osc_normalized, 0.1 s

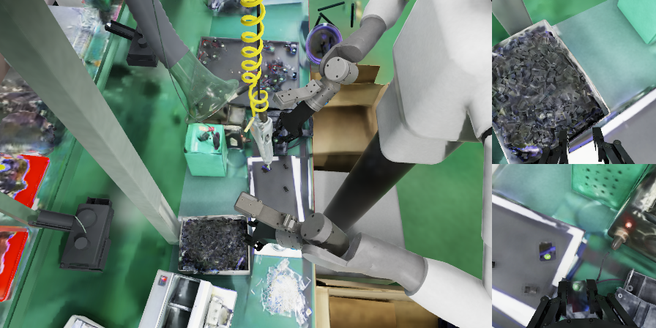R 303 -53 76, 56 36 -75, 55 -83 1, 21. L 371 238 94, 57 -23 -79, -38 -92 0, 27. Camera 364 460 893, 3 -46 -89, -100 -7 0

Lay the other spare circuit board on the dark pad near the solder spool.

[-0.025, 0.080, -0.002, -0.006, -0.004, 0.033, 1.00, 0.055, 0.058, -0.003, 0.013, 0.011, 0.047, 0.23]
